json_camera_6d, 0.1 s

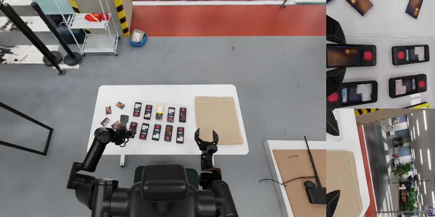R 297 128 1150, 13 -85 52, 98 17 4, 95. L -241 164 1239, 9 -1 100, 99 14 -9, 44. Camera 1243, -2 -42 -91
{"right": {"position": [0.297, 0.128, 1.150], "rotation": [0.120, -0.504, -0.855, 0.984, 0.173, 0.036], "gripper": 0.095}, "left": {"position": [-0.241, 0.164, 1.239], "rotation": [0.137, -0.990, -0.018, 0.986, 0.138, -0.089], "gripper": 0.044}}

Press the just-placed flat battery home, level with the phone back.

{"right": {"position": [0.297, 0.128, 1.150], "rotation": [0.120, -0.504, -0.855, 0.984, 0.173, 0.036], "gripper": 0.095}, "left": {"position": [-0.240, 0.167, 1.243], "rotation": [0.138, -0.990, -0.019, 0.986, 0.139, -0.088], "gripper": 0.018}}
